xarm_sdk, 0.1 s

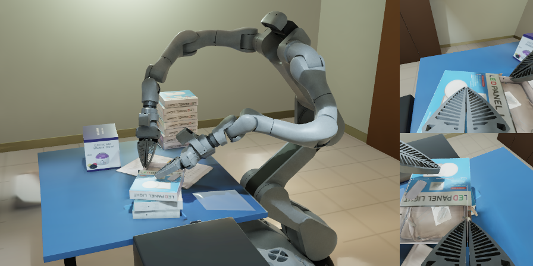R 616 37 119, 22 48 -85, 90 -44 -2, 2. L 603 202 145, 77 -29 -57, -34 -94 1, 0. Camera 970 1691 872, -32 -88 -34, -94 34 0
right.set_servo_cartesian([616.2, 37.5, 118.9, -178.8, -31.7, 63.0])
right.set_gripper_position(17)
left.set_servo_cartesian([603.2, 202.1, 144.7, 179.2, -55.2, -19.3])
left.set_gripper_position(0)

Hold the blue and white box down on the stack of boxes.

right.set_servo_cartesian([614.2, 36.7, 111.1, -179.1, -31.4, 63.2])
right.set_gripper_position(0)
left.set_servo_cartesian([603.0, 205.0, 135.7, 179.8, -54.9, -19.7])
